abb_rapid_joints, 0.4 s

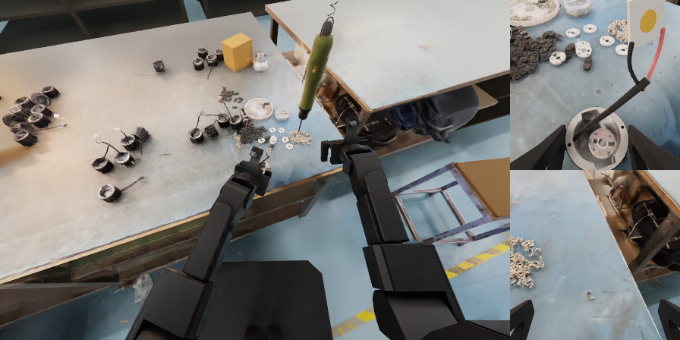R joints -6 8 1 -87 0 1 35, 609 -259 65, 84 -6 -54, 2 -99 14, 99. L joints -2 3 -20 90 -3 -7 -31, 528 1 47, 76 -39 -51, -46 -89 0, 49. Torso joints 40. Base. Camera 220 21 572, 50 0 -87, -2 -100 -1
T_ROB_R: MoveAbsJ [-5.9,8.3,0.9,-87.0,-0.3,1.1,35.5], vmax, fine, tool0;
T_ROB_R: g_MoveTo 99.2;
T_ROB_L: MoveAbsJ [-1.5,2.7,-19.8,90.5,-2.9,-7.4,-30.8], vmax, fine, tool0;
T_ROB_L: g_MoveTo 49.3;
Set_torso [40.0];
Set_base [0.0,0.0,0.0];

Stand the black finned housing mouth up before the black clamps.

T_ROB_L: MoveAbsJ [-1.0,1.7,-21.6,89.4,-2.2,-6.4,-30.8], vmax, fine, tool0;
T_ROB_L: g_MoveTo 37.6;
